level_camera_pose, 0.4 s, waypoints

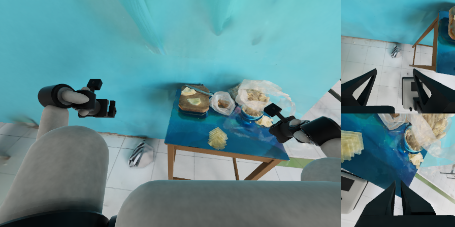R 448 488 369, 9 84 54, 85 -34 39, 12. L -282 422 420, 0 81 58, 100 0 0, 89. Base. Camera 619, 0 72 70, 100 0 0
R612622342509584554585466539012 L430606355500581558600500500089 B500500500

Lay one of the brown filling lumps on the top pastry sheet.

R612622342509584554585466539013 L430605355 B517511507
